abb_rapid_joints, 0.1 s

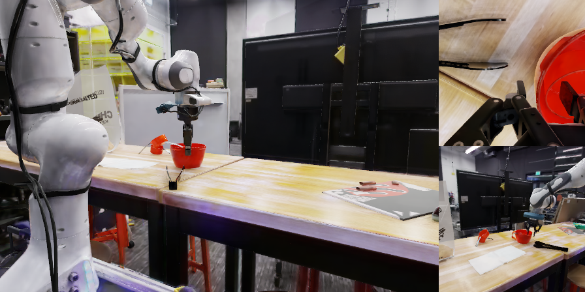R joints -4 -8 4 -133 4 131 56, 512 6 71, 8 5 -100, 86 51 9, 44. Camera -390 -576 243, 88 45 -14, 45 -89 1
MoveAbsJ [-4.0,-8.1,3.5,-133.0,4.2,131.2,55.8], vmax, fine, tool0;
g_MoveTo 44.2;

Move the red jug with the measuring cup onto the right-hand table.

MoveAbsJ [-3.9,-9.0,3.4,-134.1,4.8,131.7,55.0], vmax, fine, tool0;
g_MoveTo 44.6;
